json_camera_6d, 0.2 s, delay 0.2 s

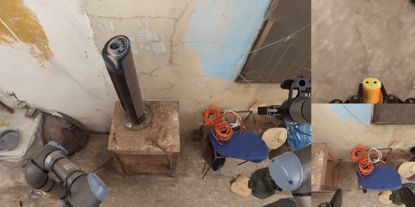R 428 27 776, 3 5 100, 100 0 -3, 88. L -574 605 1720, 0 46 89, -50 -77 40, 25. Camera 1212, -2 -52 -85
{"right": {"position": [0.428, 0.027, 0.776], "rotation": [0.004, -0.999, 0.046, 0.999, 0.002, -0.034], "gripper": 0.088}, "left": {"position": [-0.574, 0.605, 1.720], "rotation": [-0.866, 0.441, -0.235, -0.500, -0.768, 0.400], "gripper": 0.025}}

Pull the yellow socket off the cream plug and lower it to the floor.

{"right": {"position": [0.428, 0.027, 0.776], "rotation": [0.004, -0.999, 0.045, 0.999, 0.002, -0.034], "gripper": 0.088}, "left": {"position": [-0.572, 0.673, 1.777], "rotation": [-0.801, 0.523, -0.293, -0.599, -0.678, 0.426], "gripper": 0.000}}
